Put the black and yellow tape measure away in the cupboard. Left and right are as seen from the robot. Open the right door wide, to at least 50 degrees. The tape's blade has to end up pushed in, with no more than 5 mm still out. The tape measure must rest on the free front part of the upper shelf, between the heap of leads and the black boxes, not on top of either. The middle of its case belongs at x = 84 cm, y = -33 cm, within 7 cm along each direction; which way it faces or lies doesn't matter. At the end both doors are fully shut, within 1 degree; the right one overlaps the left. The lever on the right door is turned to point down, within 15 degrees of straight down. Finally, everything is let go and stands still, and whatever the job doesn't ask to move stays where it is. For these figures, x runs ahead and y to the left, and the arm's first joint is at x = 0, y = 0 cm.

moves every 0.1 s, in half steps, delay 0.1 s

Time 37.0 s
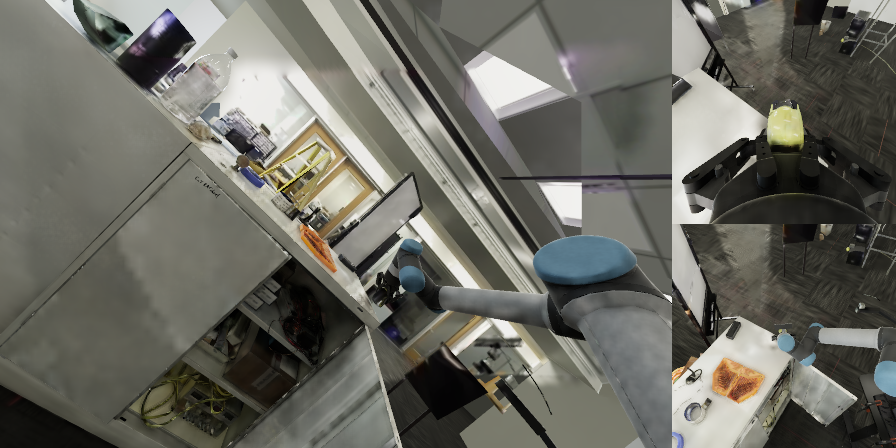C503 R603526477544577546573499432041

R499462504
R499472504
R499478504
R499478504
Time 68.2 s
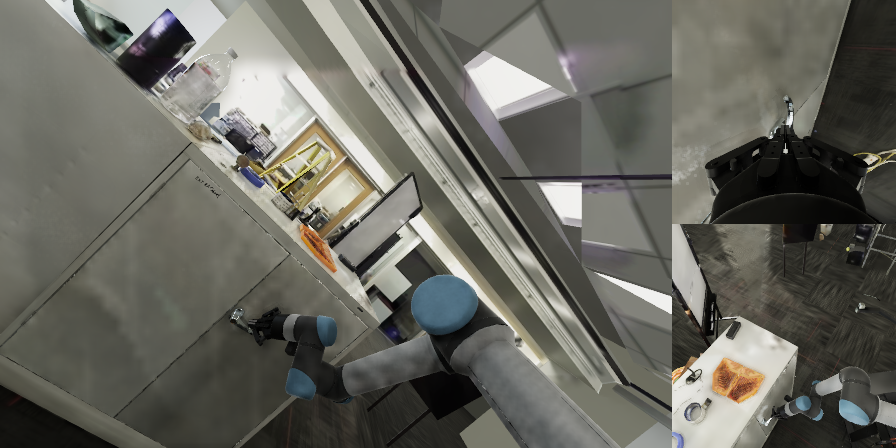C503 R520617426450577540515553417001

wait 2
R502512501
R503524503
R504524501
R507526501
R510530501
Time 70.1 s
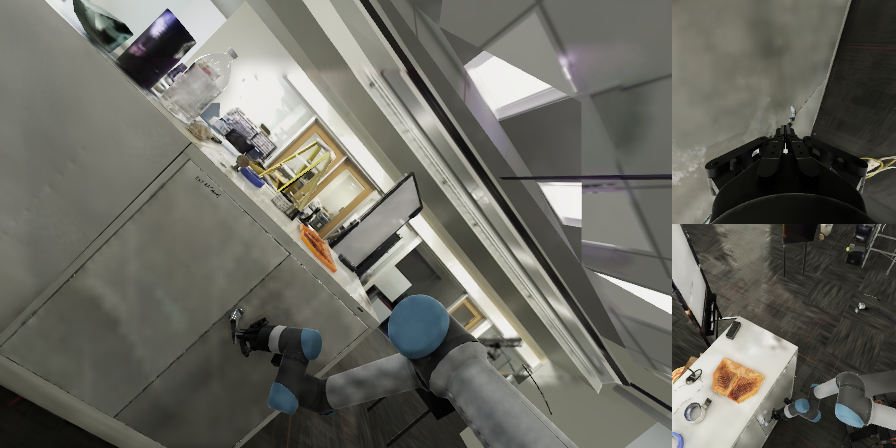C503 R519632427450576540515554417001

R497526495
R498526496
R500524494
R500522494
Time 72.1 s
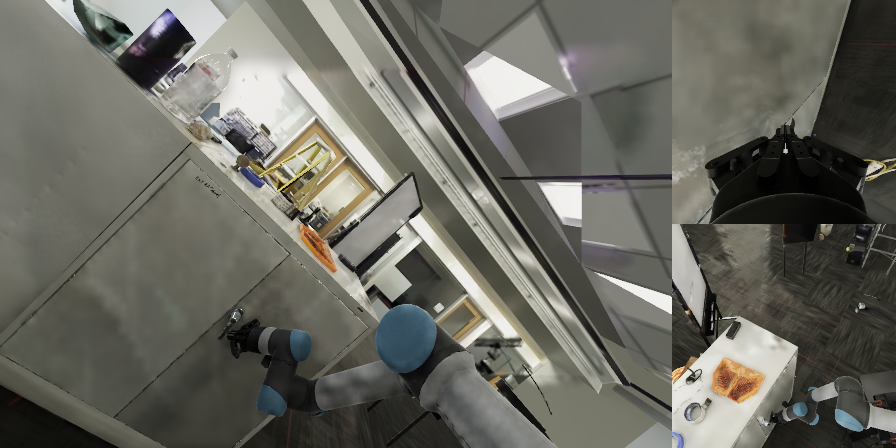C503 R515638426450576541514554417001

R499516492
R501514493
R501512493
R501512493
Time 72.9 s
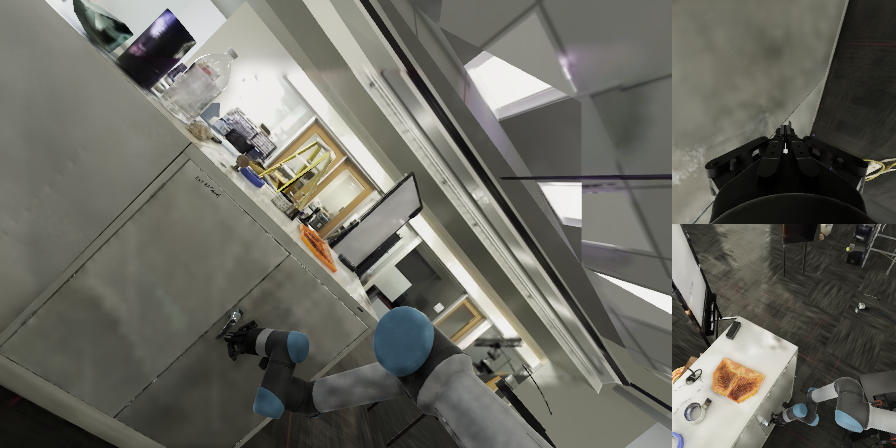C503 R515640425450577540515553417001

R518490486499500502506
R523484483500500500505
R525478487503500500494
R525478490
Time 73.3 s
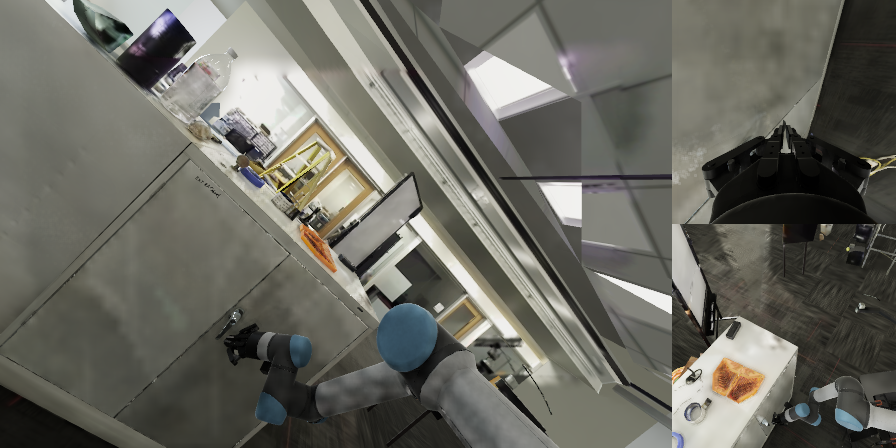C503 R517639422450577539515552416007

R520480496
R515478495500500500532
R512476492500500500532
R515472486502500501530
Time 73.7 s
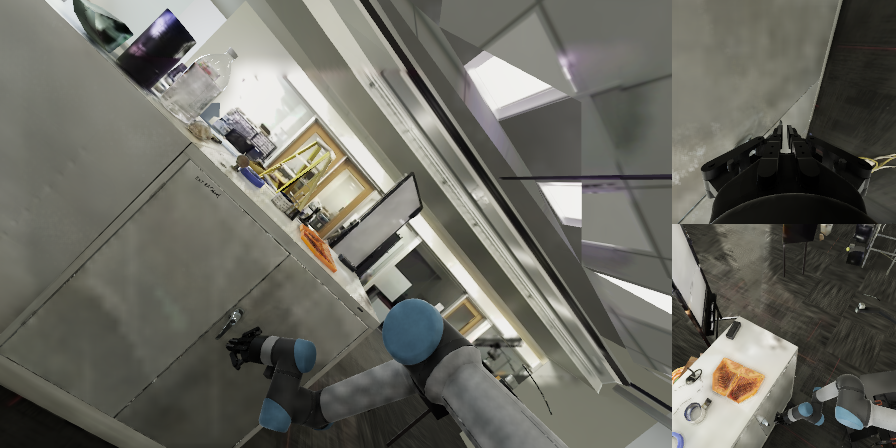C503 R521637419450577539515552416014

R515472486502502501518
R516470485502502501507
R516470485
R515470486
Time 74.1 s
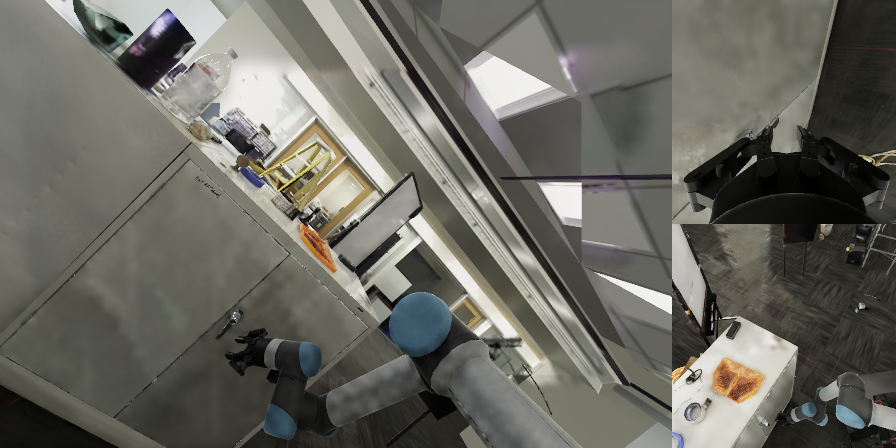C503 R523634414450577539514552416039

R514476491
R512472492503500500540
R512470492503500500540
R512464489503500500540
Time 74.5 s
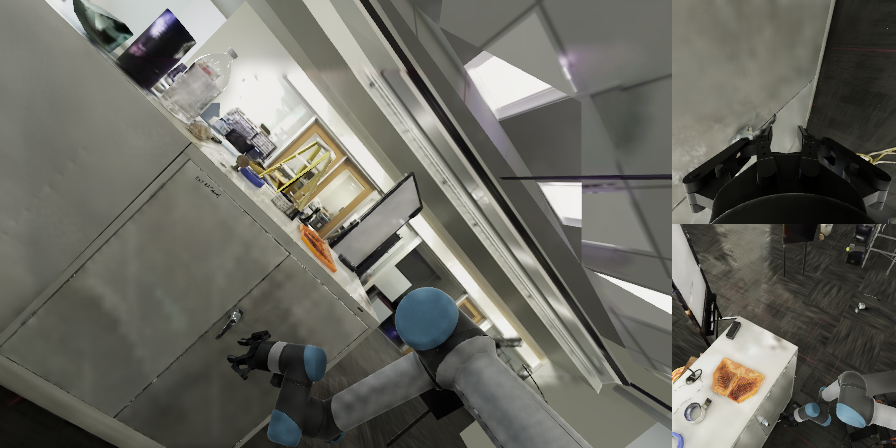C503 R525631411450577540515552416046

R512466489502500501533
R511466491500500500521
R507476498500500500510
R503484505
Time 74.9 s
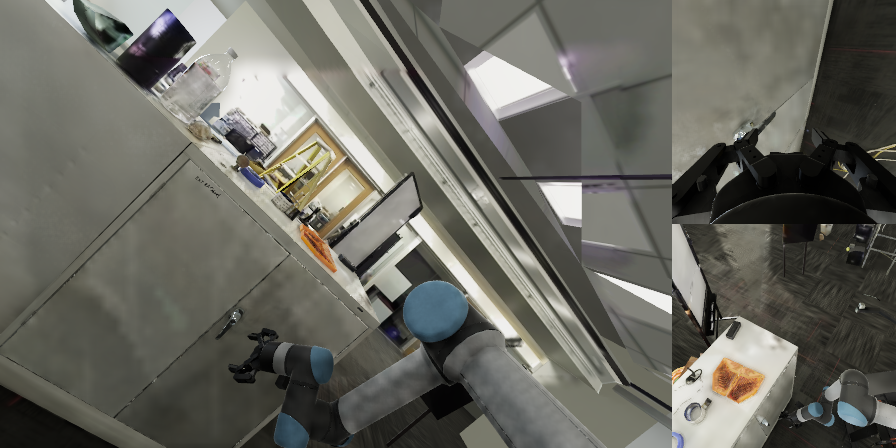C503 R527627408450577539515552416085

R502490507
R502490507
R500494506
R502496504
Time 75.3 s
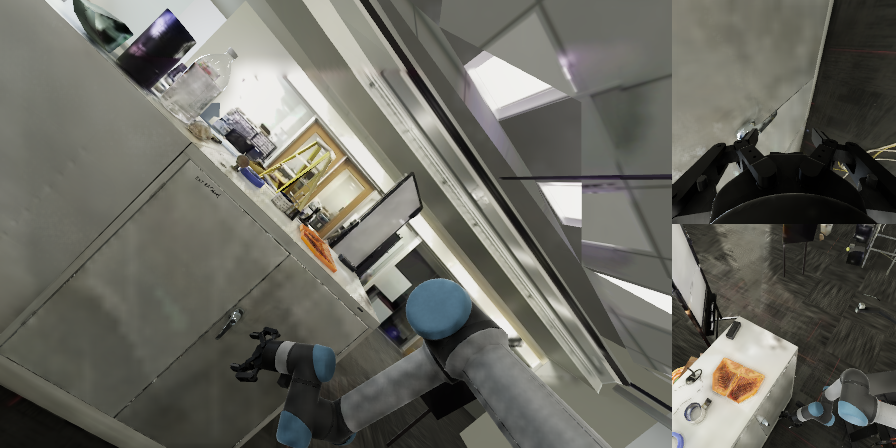C503 R527625408450577540515552416084

hold
hold
hold
hold
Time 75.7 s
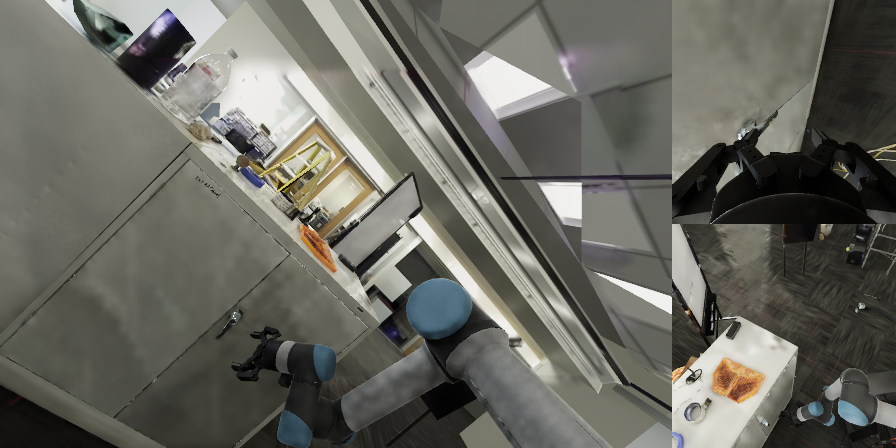C503 R527625408450577540515553416084

hold
hold
hold
hold
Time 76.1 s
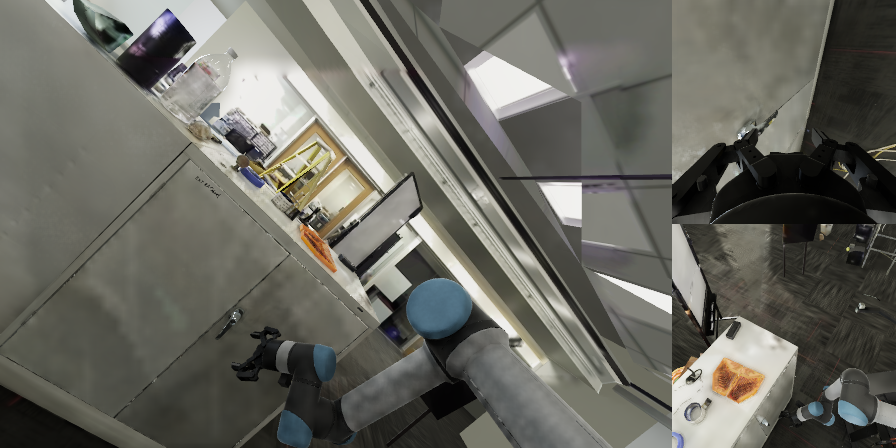C503 R527625408450577540515553416084

hold
hold
hold
hold
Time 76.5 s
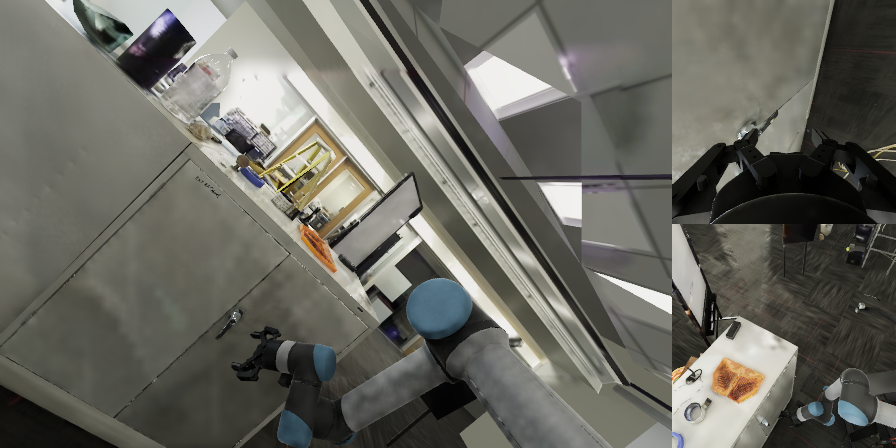C503 R527625408450577540515553416084

hold
hold
hold
hold
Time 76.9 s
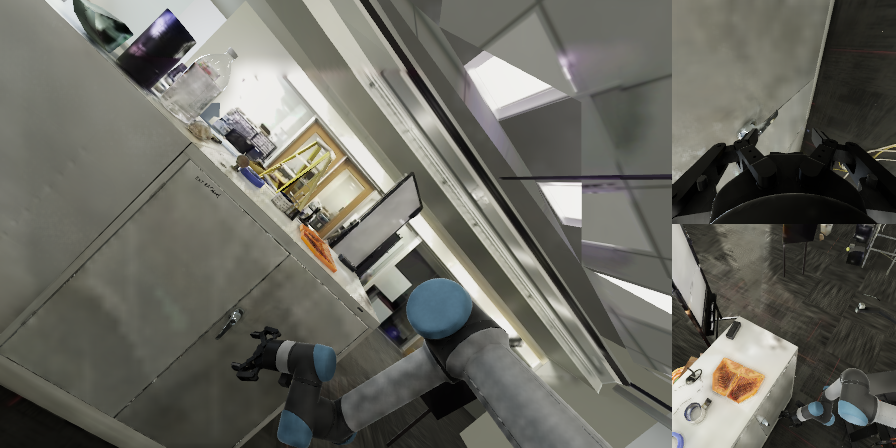C503 R527625408450577540515553416084

done
